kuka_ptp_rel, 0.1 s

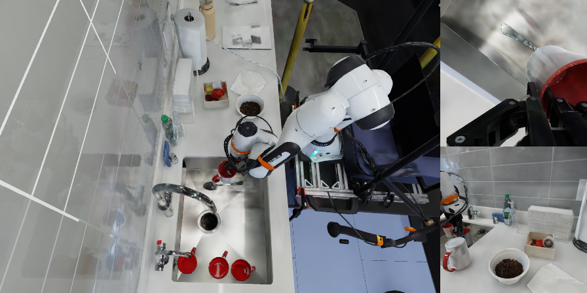R joints -85 -21 118 -154 53 161 32, 385 146 39, 9 0 -100, 74 67 6, 8. Camera 419 673 1262, 3 -45 -89, -100 -7 0

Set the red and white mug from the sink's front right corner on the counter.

PTP_REL {A1 3.56, A2 -1.23, A3 -6.34, A4 1.56, A5 -1.60, A6 -3.41, A7 2.98}
GRIP(0.0)
